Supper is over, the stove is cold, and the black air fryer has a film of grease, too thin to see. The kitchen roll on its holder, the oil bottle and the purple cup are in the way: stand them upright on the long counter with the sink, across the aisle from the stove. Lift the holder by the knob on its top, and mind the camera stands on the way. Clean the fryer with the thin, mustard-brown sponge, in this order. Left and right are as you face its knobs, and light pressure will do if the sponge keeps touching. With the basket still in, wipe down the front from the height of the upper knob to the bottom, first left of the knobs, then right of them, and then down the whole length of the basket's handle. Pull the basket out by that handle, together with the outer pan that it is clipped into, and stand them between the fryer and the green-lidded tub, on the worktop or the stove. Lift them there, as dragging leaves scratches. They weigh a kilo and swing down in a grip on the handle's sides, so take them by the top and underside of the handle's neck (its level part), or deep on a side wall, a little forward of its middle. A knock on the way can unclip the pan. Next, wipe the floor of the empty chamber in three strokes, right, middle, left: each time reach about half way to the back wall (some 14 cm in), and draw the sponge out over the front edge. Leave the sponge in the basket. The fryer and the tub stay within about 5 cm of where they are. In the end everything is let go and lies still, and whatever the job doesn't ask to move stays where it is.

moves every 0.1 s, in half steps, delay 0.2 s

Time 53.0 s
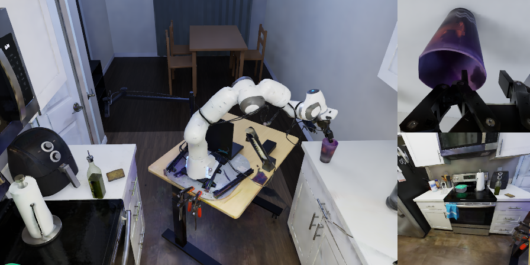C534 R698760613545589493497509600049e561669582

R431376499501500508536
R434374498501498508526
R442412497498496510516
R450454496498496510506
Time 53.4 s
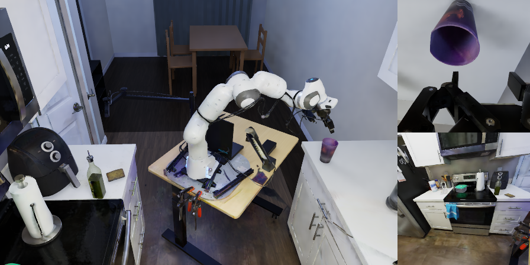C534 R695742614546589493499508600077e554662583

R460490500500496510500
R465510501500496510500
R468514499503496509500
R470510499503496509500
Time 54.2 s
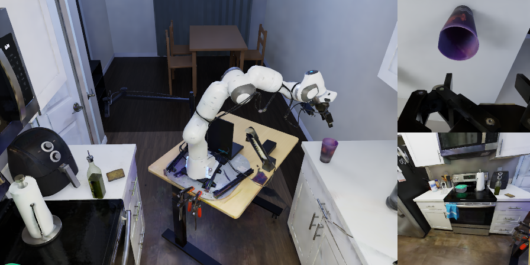C534 R689734613543590493497509600088e548657583

hold
hold
hold
R504502499
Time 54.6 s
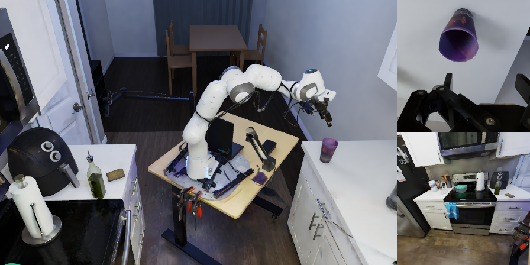C534 R688733613542590493497509600088e547656583

R504500501
R504500501
R504500503
R504500503
R504500503
R504500501
R502496490e498500500
R494484461498504500500e486490498
R481464412492510501500e466476497
R461440352488518502500e438460496
R430416299484526501500e407444501
R392394258479534503500e377434509
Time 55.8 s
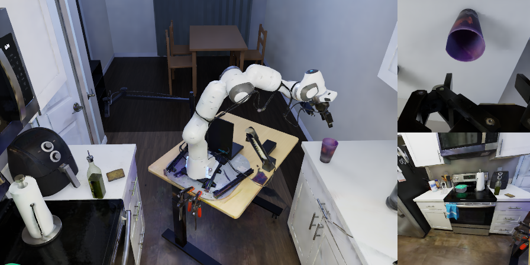C534 R688732607542590491499510600088e545655583

R403418321484526501500e397446512
R372410310483530503500e379446523
R338402296487536504500e363448537
R363426341489528504500e389460533
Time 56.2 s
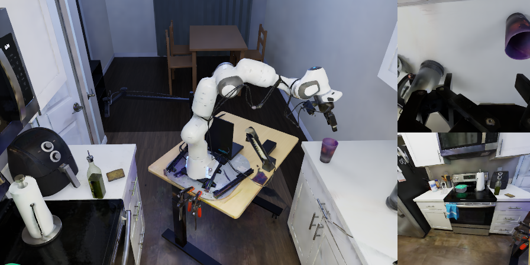C534 R680720578540590480512517598088e535649582

R328408319492534501500e367464546
R288402317494540499500e350470563
R325428363496530499500e380480554
R290418358498534498500e365488572
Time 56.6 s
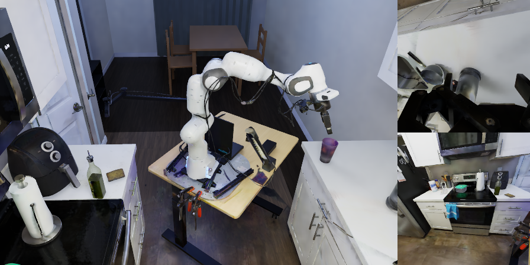C534 R658705547533589468530522593088e517643586

R259420371501538494500e356500591
R308442407503530496500e389504574
R283440413503532492500e380516591
R268446433506534487500e378530604
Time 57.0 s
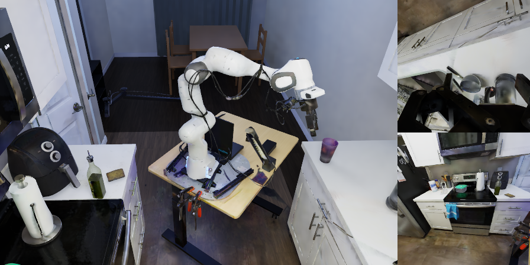C534 R629692523527588462547522585088e500641594

R246450444509536483500e376546620
R241456461509534479500e378560631
R263466487510530477500e392570631
R300482509508524477500e412574622
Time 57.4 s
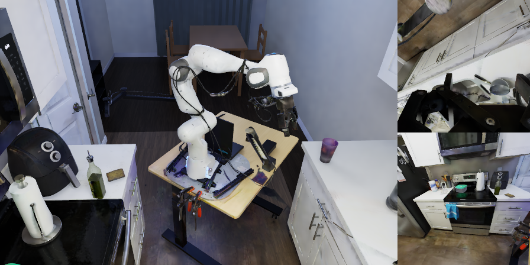C534 R601683511525589461561517577088e486643605

R343494520507518479500e433570605
R385502522505512483500e452560584
R425504516502508488500e471542558
R458506508501504492500e485526534
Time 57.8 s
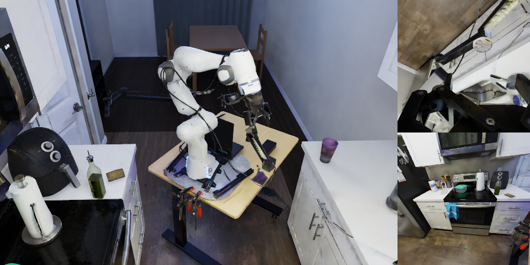C534 R566678510530588463573504568088e472653623

R482504501
R492504497
R495502493
R495500491
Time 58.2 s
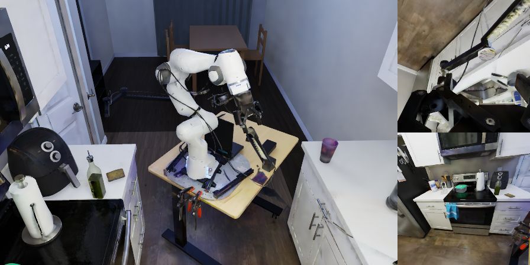C534 R560678512533587463575500566088e468657629

R495498491
R495498491
R497498493
R499498496
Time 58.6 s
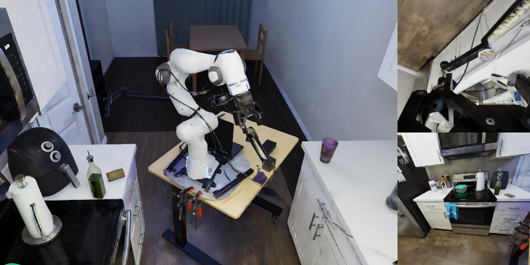C534 R559679512533587463575499566088e468657629

R503498496
R502498498
R502498498
R502498498
R502498498
R502498498
hold
R497500493500504502500e504498501
R483506477500512502500e512496502
R461516453499526504500e526490504
R431528424499542506500e542486505
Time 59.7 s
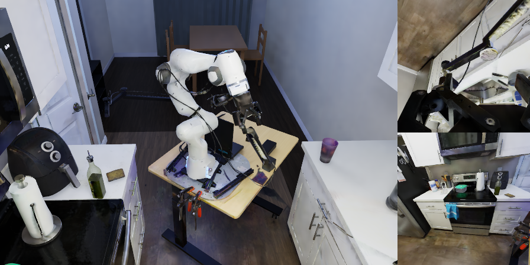C534 R559679511533587463575500566088e469657629

R398540399498560510500e556480503
R365552382498574512500e567476498
R332560372498586514500e578472494
R302564372496594514500e585470485
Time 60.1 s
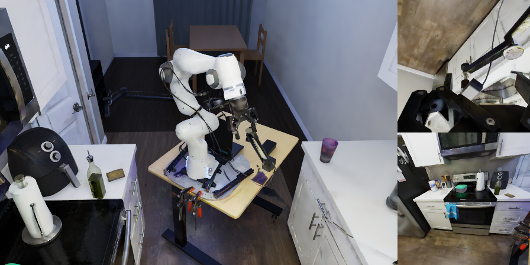C534 R549682501525587458586500551088e475656630

R272568379496600514500e591468478
R247572395494606513500e592468466
R228576417492610515500e592468456
R306554449492578513500e562476463
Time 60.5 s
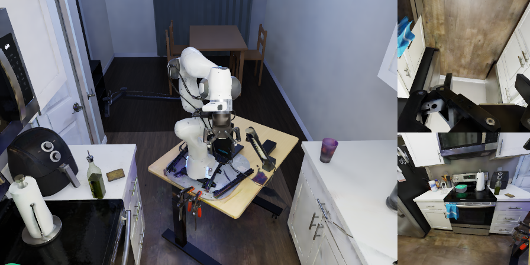C534 R519691482499587452600505507088e487651629

R298556468490578513500e557478456
R277558487488584512500e554478450
R233568509485596516500e560476439
R298554513490572513500e545482448
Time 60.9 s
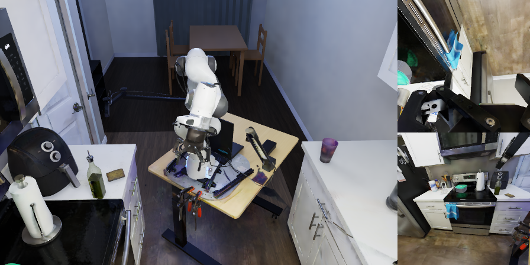C534 R489700474476586455594510468088e497648624

R297562531490570513500e536482441
R291564552488574512500e528482436
R264576582485582516500e526482427
R260586608485584516500e518482422
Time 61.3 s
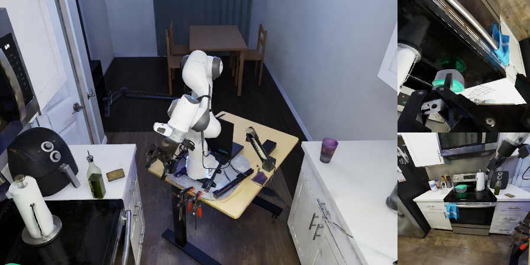C534 R454709476455583466573512433088e505645616

R278590625484580514500e507484420
R305590633484572512500e495486426
R333586636484566510500e488490433
R361580634487558508500e483492443
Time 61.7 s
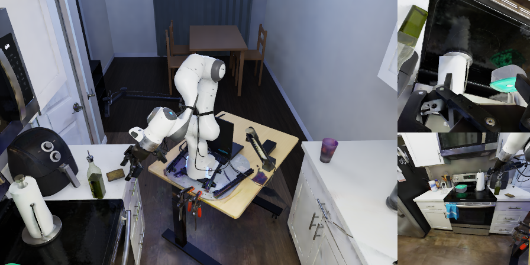C534 R417721491439578484538510408088e508642605

R389572626487552508500e479494452
R414562612489544506500e478496462
R435552593489534506500e480498471
R455540570491526507500e485498479
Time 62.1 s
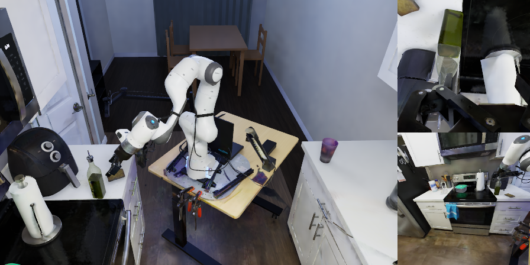C534 R393734514435576500506505400088e506641596

R473526544493516505500e490498486
R489514520495510505500e495500493
R497504504497504506500
R503498496499500506500
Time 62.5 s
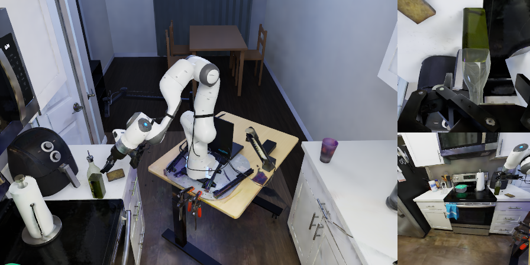C534 R384742528435576508489501401088e503640592

R503496494
R503496494
R503496494
R503498496
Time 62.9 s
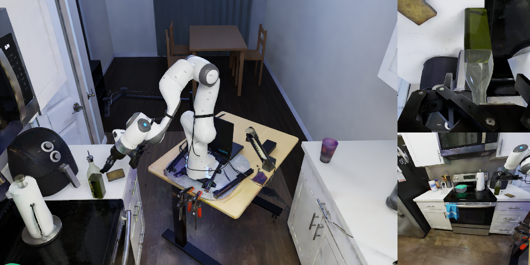C534 R383742528435576508488501401088e503640591

R505498497
R504498499
hold
hold
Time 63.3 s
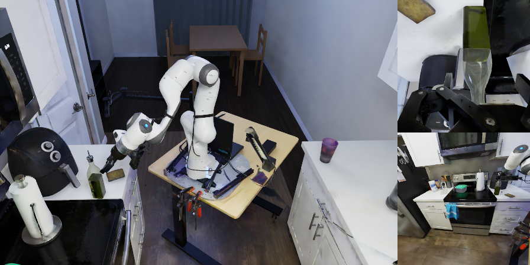C534 R383742528434575508488500401088e503640591

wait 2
R483516503
R467534507500496500500
R452552509
R444562509
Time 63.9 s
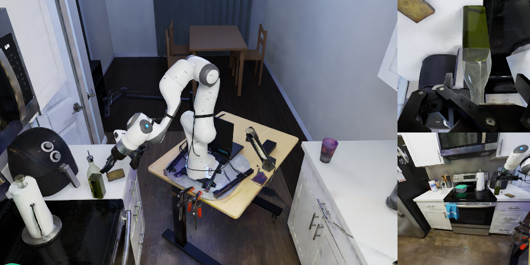C534 R383742528433574508489500401088e502640591

R443558505499498496500
R442548497
R446538494
R450530494
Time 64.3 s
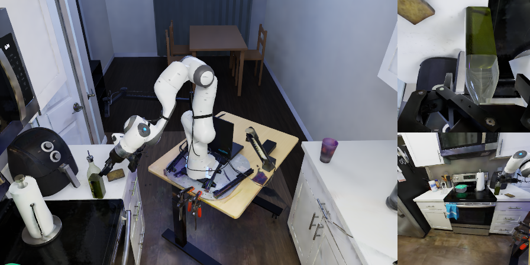C534 R379748530433574507491500400088e498640588

R456526495
R464520494
R466518497
R466518497
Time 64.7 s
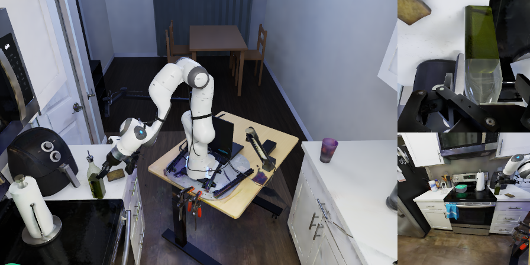C534 R375753530433574506491500400088e491641585

R466518499
R466520499
R468516499
R472512498
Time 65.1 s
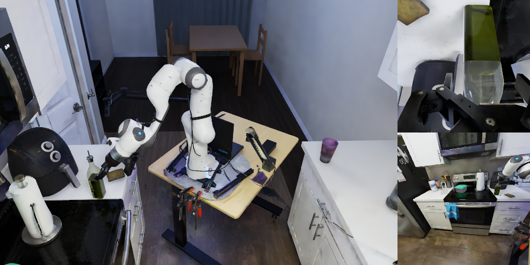C534 R373755530433574506491500400088e489641584

R476508498
R478506497
R478506499500500500460
R482506499500500500460
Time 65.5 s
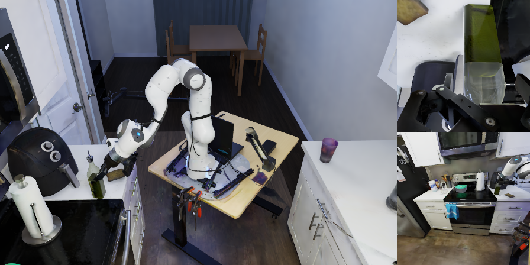C534 R372756530434575506491500400088e487642583

R486506498500500500460
R492504499500500500460
R498502498500500500460
R502500498500500500460
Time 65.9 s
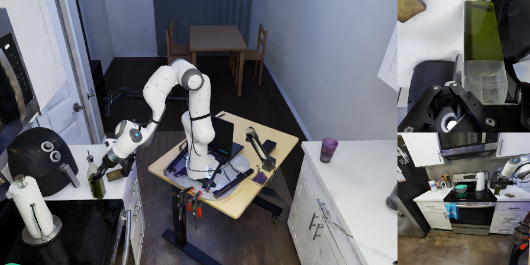C534 R370756530434574506491500400061e485642582

R502500500500500500460
R502500500500500500460
hold
hold
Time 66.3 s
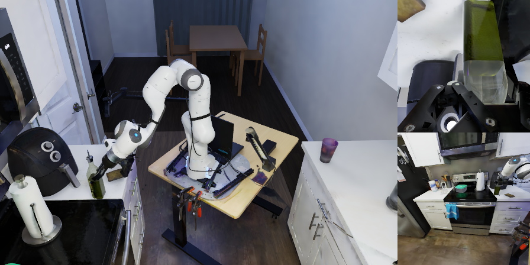C534 R369757529433574506491500400059e485642582

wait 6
R502478500
R502454500
R506430499500498500490
R510404500500496500490
R531380497501484504490
R555364497501476504490
R585358499501466504490
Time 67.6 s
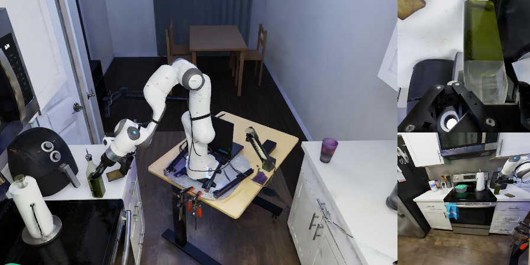C534 R369754529435576506491500400059e486642582

R607358503499460504490
R590390508499468504490
R596390507500466502490
R603388504500460502490
